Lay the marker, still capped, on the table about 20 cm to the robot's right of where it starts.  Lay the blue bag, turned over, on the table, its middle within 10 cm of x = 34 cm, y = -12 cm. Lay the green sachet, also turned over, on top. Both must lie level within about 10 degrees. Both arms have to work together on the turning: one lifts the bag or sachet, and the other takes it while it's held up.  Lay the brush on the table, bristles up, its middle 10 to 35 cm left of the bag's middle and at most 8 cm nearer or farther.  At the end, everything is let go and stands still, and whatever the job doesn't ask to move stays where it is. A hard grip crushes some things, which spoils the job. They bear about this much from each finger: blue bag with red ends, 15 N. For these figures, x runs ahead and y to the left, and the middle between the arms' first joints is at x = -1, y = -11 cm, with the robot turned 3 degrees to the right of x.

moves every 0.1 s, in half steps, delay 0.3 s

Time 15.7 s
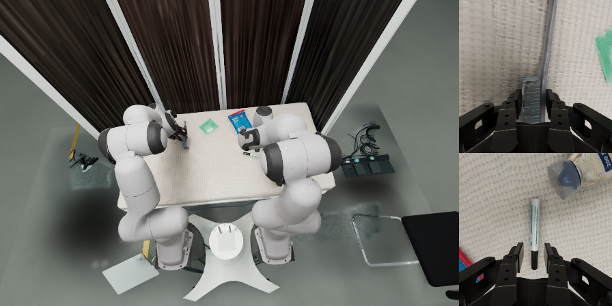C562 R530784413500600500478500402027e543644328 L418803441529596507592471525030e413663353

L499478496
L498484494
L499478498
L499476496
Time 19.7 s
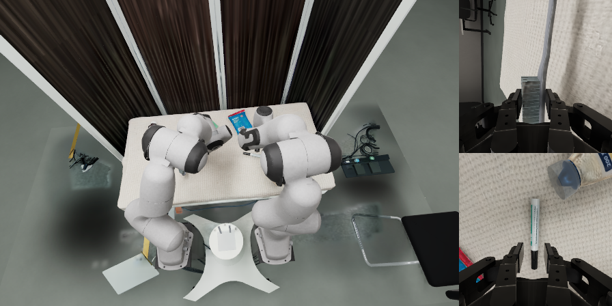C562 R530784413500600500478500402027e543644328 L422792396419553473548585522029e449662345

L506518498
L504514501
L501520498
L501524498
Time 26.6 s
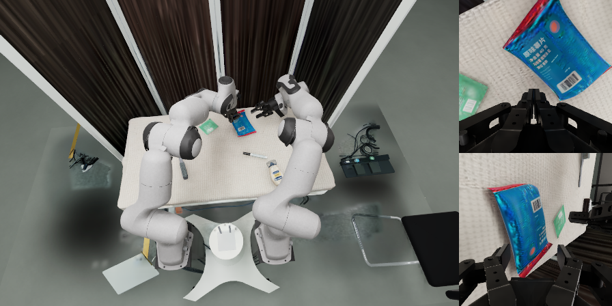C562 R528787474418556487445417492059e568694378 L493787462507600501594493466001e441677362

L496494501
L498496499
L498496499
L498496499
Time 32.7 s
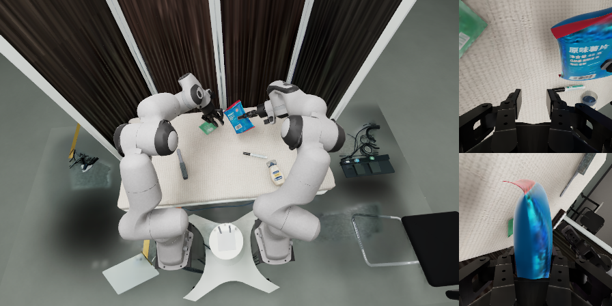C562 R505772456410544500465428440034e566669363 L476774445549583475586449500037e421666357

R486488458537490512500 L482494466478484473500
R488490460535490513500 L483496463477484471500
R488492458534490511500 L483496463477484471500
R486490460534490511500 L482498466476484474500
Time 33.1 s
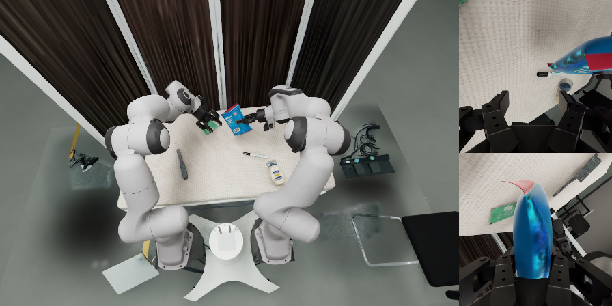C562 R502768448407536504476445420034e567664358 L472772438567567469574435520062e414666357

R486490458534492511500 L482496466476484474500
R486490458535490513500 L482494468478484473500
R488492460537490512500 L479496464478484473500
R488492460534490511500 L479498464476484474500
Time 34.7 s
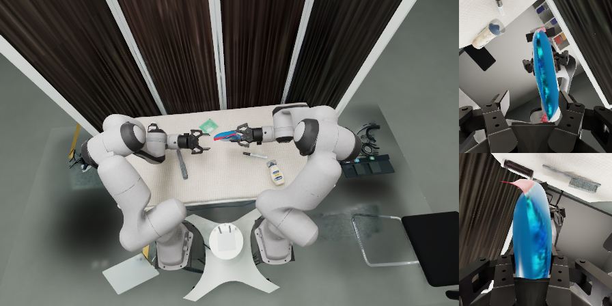C562 R492761418400503495506538408034e573662352 L465766413599485492498443582062e391674356

R496498487509496502500 L515498502494496493500
R495498485507496502500 L515498500494496495500
R496500487507496502500 L513500500494496495500
R499500490507498502500 L509500502
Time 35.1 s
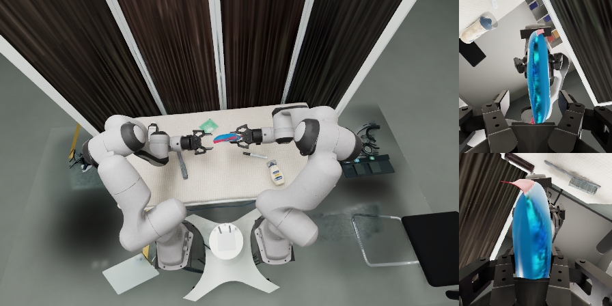C562 R492760416400501493507546411034e573662352 L468765413598480496492447585062e391675357

R498500494 L504502501
hold
hold
hold
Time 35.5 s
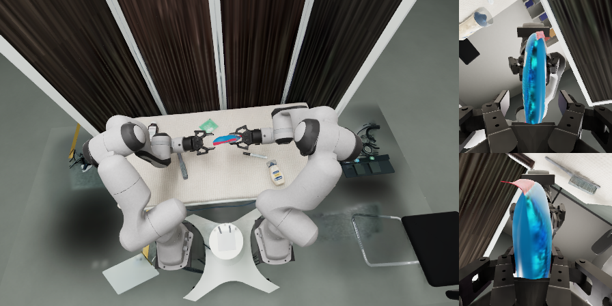C562 R491760414400500491508550414034e573662352 L470764413597477499489450586062e391675357

hold
hold
hold
hold
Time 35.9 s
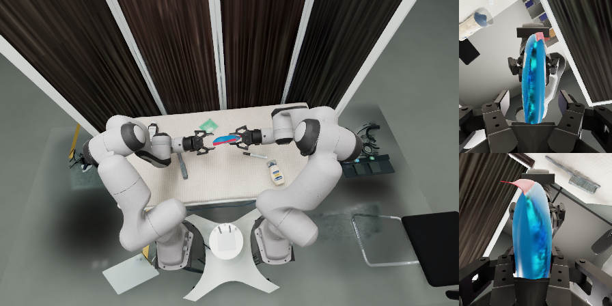C562 R491760414400500491508550414034e574662352 L470765413597477499489450586062e391675357

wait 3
L521496500
L540492501502502499500
L538492501
L529494500
L517492501
L522490498
L525492499
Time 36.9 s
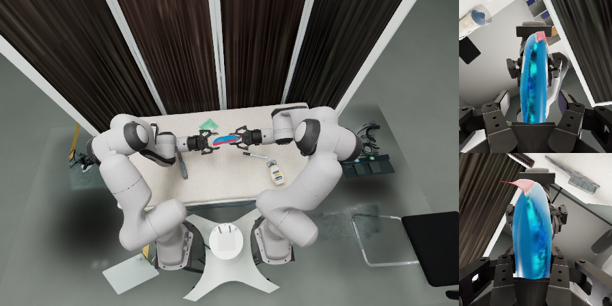C562 R491760414400500491508550414034e574662352 L477764413597477497491449586062e393675358

L515496500
L510496499
L512496499
L516494497
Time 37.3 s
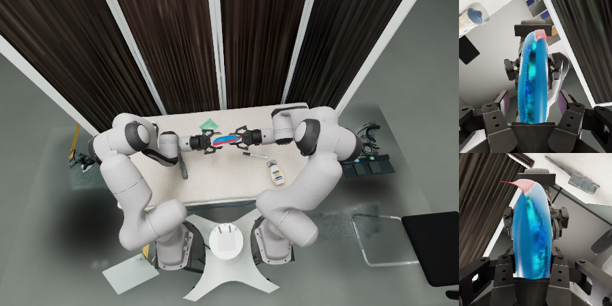C562 R491760414400500491508550414034e574662352 L481763413597477498490449586062e395674359

L515496500
L508496500502498499473
L504498499502498499473
L501498498500498500477
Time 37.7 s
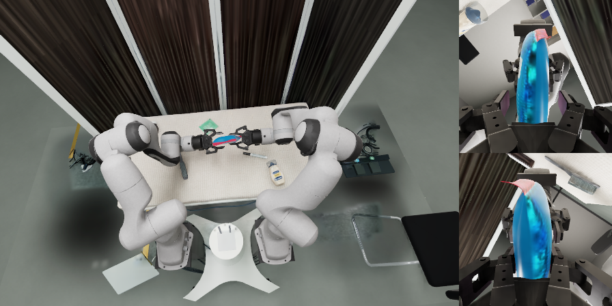C562 R491760414400500491508550414034e574662352 L483762413597477498490449586062e396674359

L500498500500500500486
hold
hold
hold
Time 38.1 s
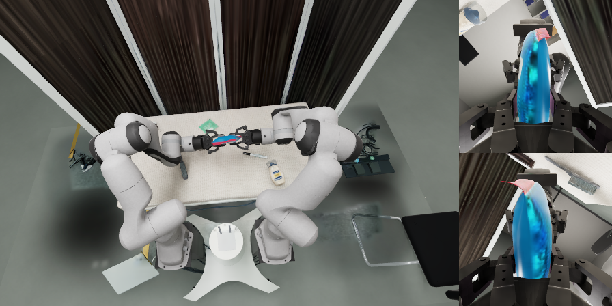C562 R491760414400500491508550414034e574662352 L484762413597477498490449585037e396674359

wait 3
R502500499500500500524
R502502499500500500524
R502500499500500500521
R503500503500500500512 L499504498
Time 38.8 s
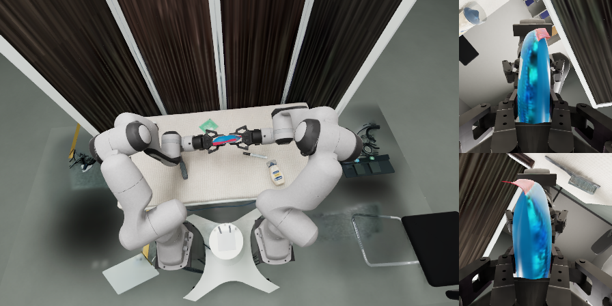C562 R491760414400500491508550414036e574662352 L484762413597477498490449585035e396674359

R533498505 L499504498
R562500507
R564496506
R557486504 L498510494509500508500
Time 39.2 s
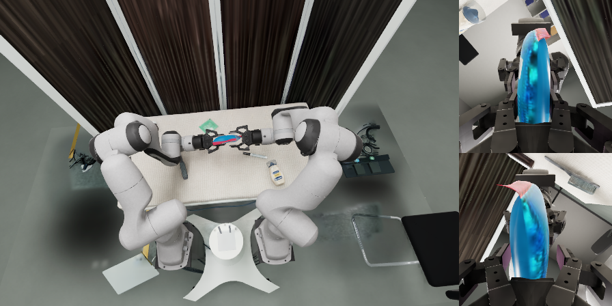C562 R492760414400500491508550414058e574662352 L484761413597477498490449585035e396674359

R549476504 L497516490519500513500
R550474506 L497514488517502514500
R547468503 L494516487519502515500
R533466499 L494528485527502521500
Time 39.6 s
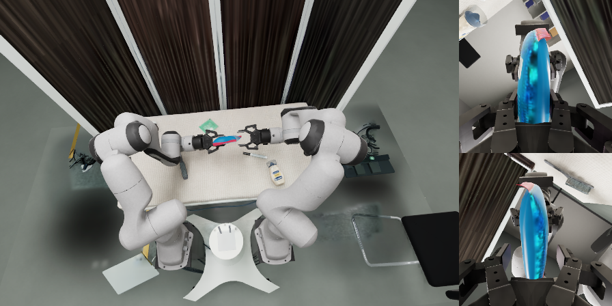C562 R503759415400500491508550414058e577662350 L484763413598480497491445583035e397673358

R517474501 L492530481532502524500
R508488500 L494526481532502524500
L492528481530502524500
L491530482530502523500
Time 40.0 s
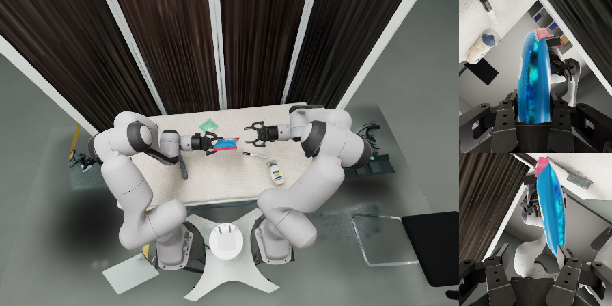C562 R512753416400500491508550414058e577660347 L482768411600494494500430572035e399669356

L491528482531502522500
L493528483532502524500
L492528481530502524500
L493526483530500523500
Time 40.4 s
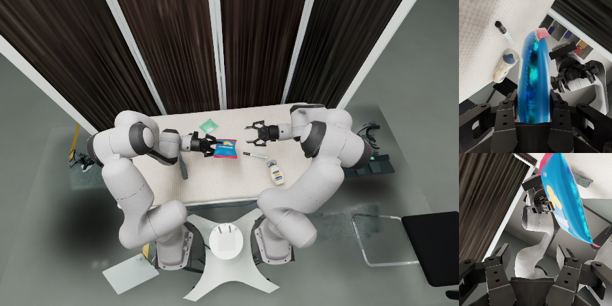C562 R512753416400499491508550414058e577660346 L480773407599512493514417554035e404663351

L493528483531500522500
L493528483532500524500
L495526485532502524500
L495526485532502524500
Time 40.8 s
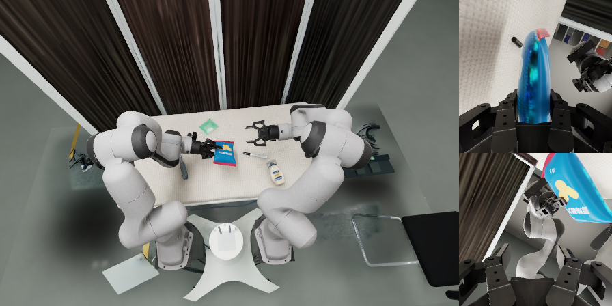C562 R512753416400500491508550414058e577660346 L478780404595530497529410533035e408658346

L494534487526500517500
L495536491519498515500
L499524496510500507500
L502522499505500503500
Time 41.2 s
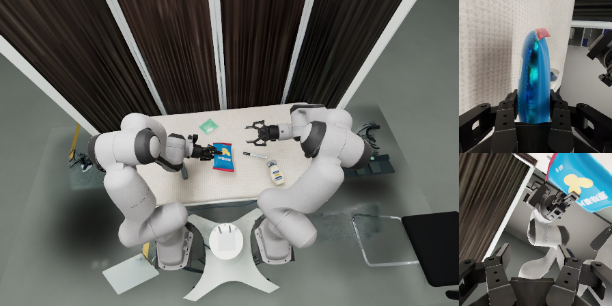C562 R512753416400500491508550414058e577659346 L477786401589545504545411512035e413654342

L502520501
L499526502
L499518504
L501514504502500501500
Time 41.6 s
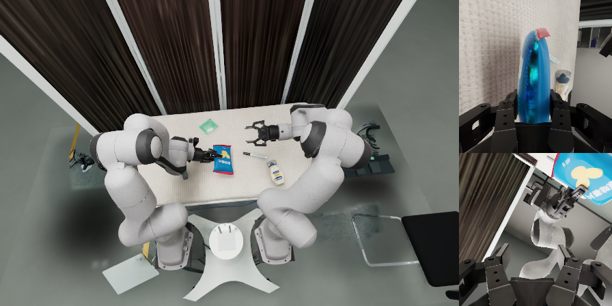C562 R512753416400500491508550414058e577659346 L476791400587549508549413506035e413654342

L502514501
L502510501
L501510502
L499512502
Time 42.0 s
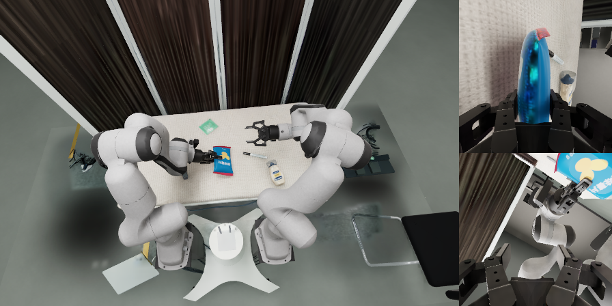C562 R512753416400500491508550414058e577659346 L476795400586550508549413505035e412657346

L501510502
L501506504
hold
hold
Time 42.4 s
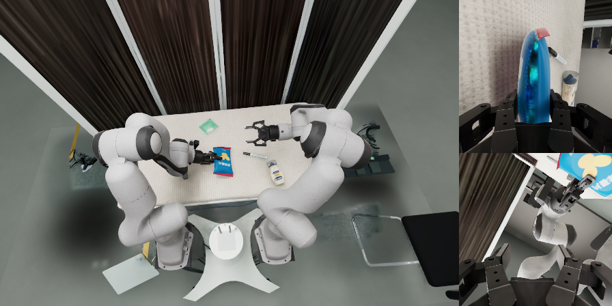C562 R512753415400500491508550414058e577659346 L476797400586550508549413505035e412658347

hold
R485514519506496484500 L498504501501500502524
R469528536509492468500 L496508499500500500524
R454532549511490459460 L485512498500500500520
R455530547512492461460 L474514497500500500511
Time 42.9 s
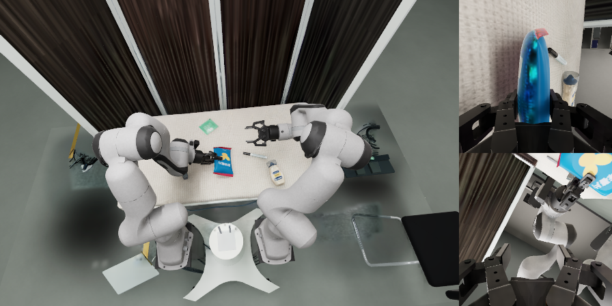C562 R512753416400501491509550414058e576659346 L476797400586550508549413505036e411659348

R467538543512494463460 L460508497
R469536544510492464460 L455500497
R461534545510492464464 L452486493
R462534547510492464474 L452472491
